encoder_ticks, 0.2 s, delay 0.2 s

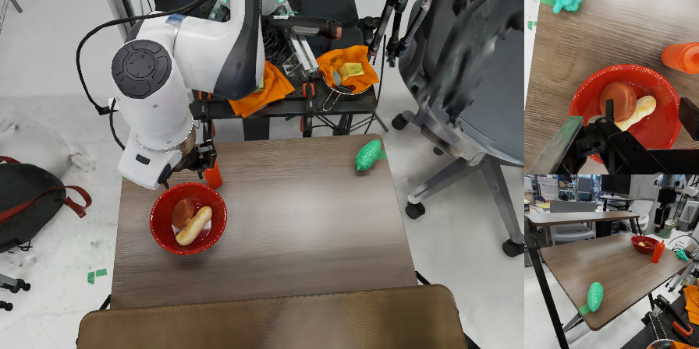R joints -4 26 -8 -114 0 136 -31, 578 -134 134, -8 -4 -100, -33 95 -2, 63. Camera 915 12 816, -45 1 -89, 1 100 1
2001,2349,1954,756,2052,3599,1696,63

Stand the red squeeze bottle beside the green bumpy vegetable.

2064,2220,1923,560,2097,3708,1985,64
